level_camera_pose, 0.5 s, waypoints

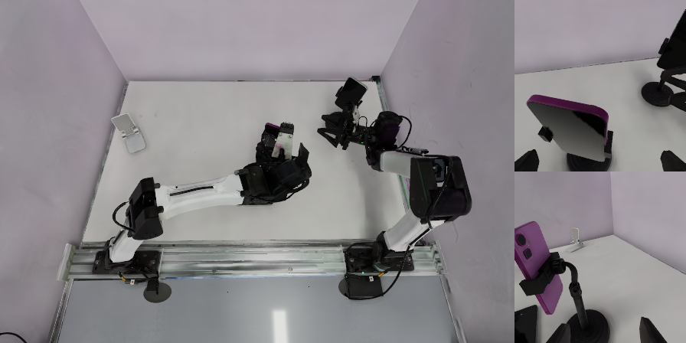R 203 740 535, -93 6 36, 37 10 92, 53. L 69 700 441, 16 32 93, 98 4 -18, 95. Camera 948, -1 89 45, 100 1 0
R551685384407506536537510592053 L517675360516532593598504482095

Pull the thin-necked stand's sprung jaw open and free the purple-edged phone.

R543688374401500516516495599052 L516672361514530595599505484095
